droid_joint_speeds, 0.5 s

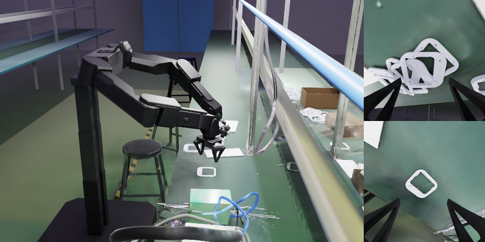R joints -70 36 89 -67 -75 13 73, 525 -243 85, 0 0 -100, 71 -70 0, 99. L joints 75 -13 -112 56 88 11 -71, 535 129 34, -3 21 -98, -61 -78 -15, 99. Camera 560 -1766 809, -10 93 -34, 99 10 0

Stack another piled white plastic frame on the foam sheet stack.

[0.00, 0.00, 0.00, 0.00, 0.00, 0.00, 0.00, 0.00, -0.03, 0.01, 0.00, -0.05, -0.01, -0.03, 0.02, 0.00]
